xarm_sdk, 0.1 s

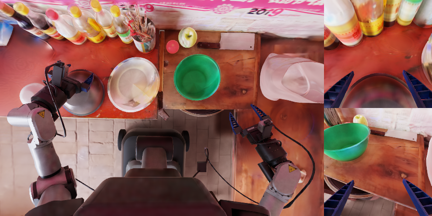R 248 -411 97, 77 31 -56, 36 -93 -1, 102. L 417 320 82, 66 -28 -70, -36 -93 4, 102. Camera 306 -4 827, -6 -5 -100, 1 -100 5
right.set_servo_cartesian([247.9, -411.1, 97.2, -178.9, -56.1, 20.4])
right.set_gripper_position(850)
left.set_servo_cartesian([416.7, 320.4, 81.7, 177.1, -45.5, -19.1])
left.set_gripper_position(850)

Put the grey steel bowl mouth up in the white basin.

left.set_servo_cartesian([434.8, 306.4, 77.6, 179.8, -44.9, -22.0])
